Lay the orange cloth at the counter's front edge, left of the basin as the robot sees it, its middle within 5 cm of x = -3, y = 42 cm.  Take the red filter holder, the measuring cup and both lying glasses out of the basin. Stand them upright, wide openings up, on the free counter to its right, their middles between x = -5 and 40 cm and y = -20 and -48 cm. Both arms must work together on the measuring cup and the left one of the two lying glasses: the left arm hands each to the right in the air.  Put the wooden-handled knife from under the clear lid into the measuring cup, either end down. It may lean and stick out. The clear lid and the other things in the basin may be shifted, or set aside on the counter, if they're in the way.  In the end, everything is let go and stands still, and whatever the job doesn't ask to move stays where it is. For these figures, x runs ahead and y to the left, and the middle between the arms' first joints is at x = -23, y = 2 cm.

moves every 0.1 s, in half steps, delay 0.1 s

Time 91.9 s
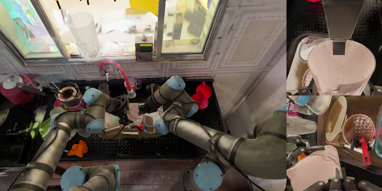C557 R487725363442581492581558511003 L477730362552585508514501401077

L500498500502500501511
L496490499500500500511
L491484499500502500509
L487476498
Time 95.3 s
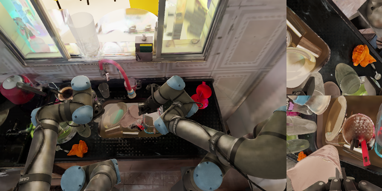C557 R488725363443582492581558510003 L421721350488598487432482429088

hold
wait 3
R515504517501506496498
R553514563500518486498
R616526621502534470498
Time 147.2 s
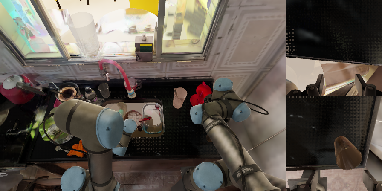C557 R591731344512597477599490508080 L444783363458587526413469462060

L499504502500500500460
L499504502500500500460
L500502500500500500460
L501502498498500499460
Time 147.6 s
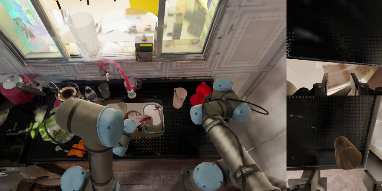C557 R591731344512597477599490508080 L443784364458587526413469462043

L501502498498500499460
L506496495498500499460
L510490492
L515484489
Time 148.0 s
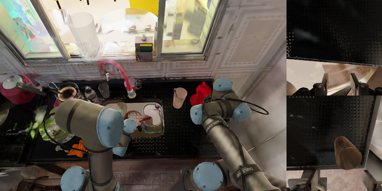C557 R591731344512597477599490508080 L444783363458587525413469463040

L513484487500500500461
L516484487500500500464
L513486487500500500467
L515484489500500500469
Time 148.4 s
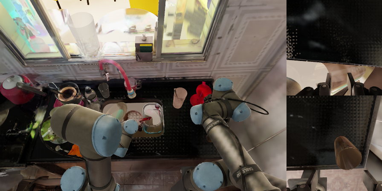C557 R591731344512597477599490508080 L446780360458587525413469463029

L515486489500500500472
L516486487500500500474
L516488487501500498476
L516486487501500498478
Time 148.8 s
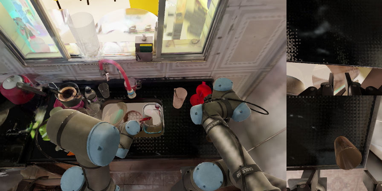C557 R591731344512597477599490508080 L449778358458587525413469462020

L517486485500500500480
L516486484500500500483
L516486487500500500486
L515482489501500498490
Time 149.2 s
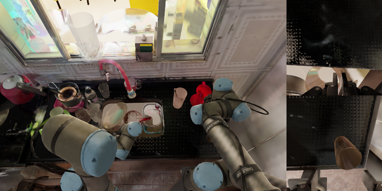C557 R591731344512597477599490508080 L451776355458587525413469462007

L516480487500500500493
L512474489501500498493
L508472491499500497493
L502470497499500494493
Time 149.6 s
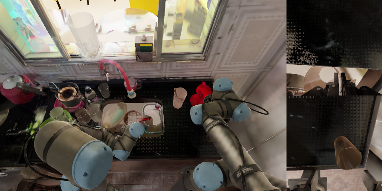C557 R591731344512597477599490508080 L453772353459587525413469462007

L499472497497500493493
L494470501497500491493
L492470502497500491493
L489472502497500491493
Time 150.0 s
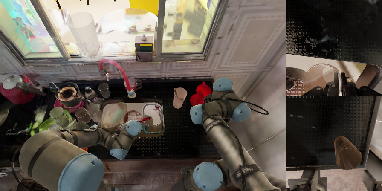C557 R591731344512597477599490508080 L453766352463590523411473463007

L492472502497500491493
L492472502497500491493
L492470502497500491493
L491470503497500491493
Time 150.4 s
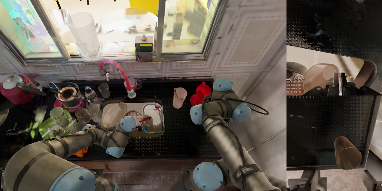C557 R591731344512597477599490508080 L451762352468592521410477464007

L491470503497500491493
L492470504497500491493
L492470504498500492493
L495468504497500491493
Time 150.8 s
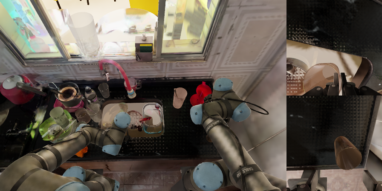C557 R591731344512597477599490508080 L449757352474595519409481464007

L497468505497500491493
L497468505497500491493
L497468505498500492493
L498468503497500491493
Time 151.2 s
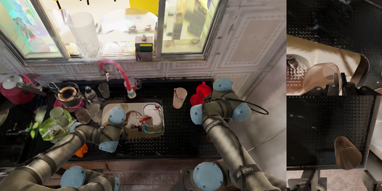C557 R591731344512597477599490508080 L448752353479596516408486464007

L499468504497500491493
L502468504497500491493
L502468504497500491493
L502466504497500491493
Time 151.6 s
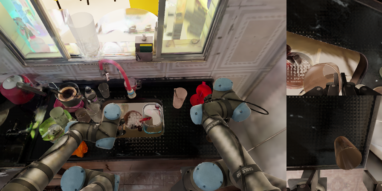C557 R591731344512597477599490508080 L448746353484598514407490465007

L499468504497500491493
L502470504498500492493
L501474503498500492493
L502482501
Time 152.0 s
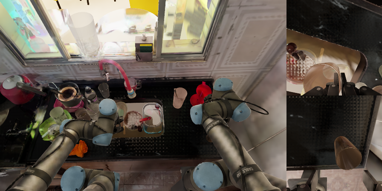C557 R591731344512597477599490508080 L448741353490599512407495465007

L501492503
hold
hold
hold
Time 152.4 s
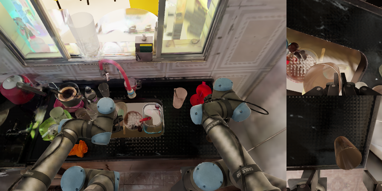C557 R591731344512597477599490508080 L448741353491599512407495465007

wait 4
L513492502497504498493
L550478508490514493493
L603456513480528484493
L650438511471540478493
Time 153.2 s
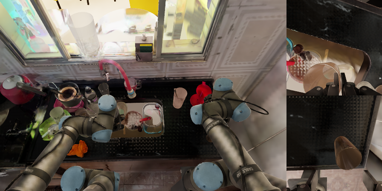C557 R591731344512597477599490508080 L457736355496600507404498472007

L677424500465546473493
L684420483464546475493
L673422471464540478493
L642434466471532482493
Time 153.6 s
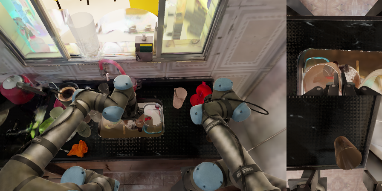C557 R591731344512597477599490508080 L489722353511598484401511499007

L593458474479520488493
L542482485491510496493
L511498495
hold
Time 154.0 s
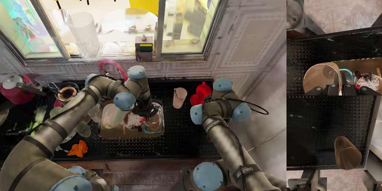C557 R591731344512597477599490508080 L501716350513596474401516507007

hold
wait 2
R493502503502498504500
R472508512506492512500
R444516525512480525500
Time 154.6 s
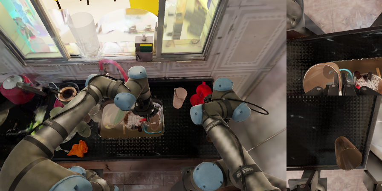C557 R589732345509597479599492510080 L501717350513596474401515507007

R413522538517466536500
R389522545523454545500
R368514548531446550500
R354502543538438555500
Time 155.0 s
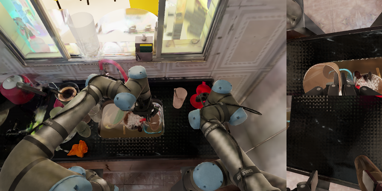C557 R570735352487599492592515536080 L501717350513596474401515507007

R348486534544432557500
R347472521548428557500
R353458506551426557500
R365448488553428553500
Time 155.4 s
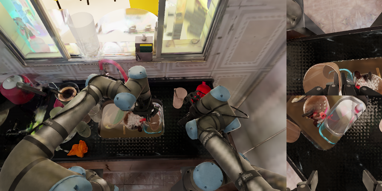C557 R542731357452588507558526577080 L501717350513596474401515507007

R384442474553432546500
R405442466549442541500
R426448463544450535500
R446460465532464527500
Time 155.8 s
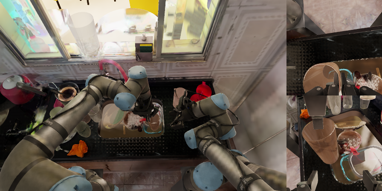C557 R524720352427568508518508598080 L501717350513596474401515507007

R468474476521476515500
R488488489510490507500
R498498496
R500500500
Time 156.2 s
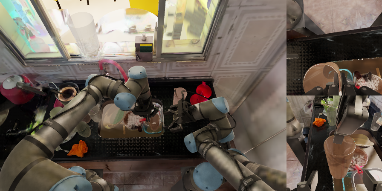C557 R520717349422562506508499600080 L501717350513596474401515507007

hold
hold
hold
R492506502
R483512503
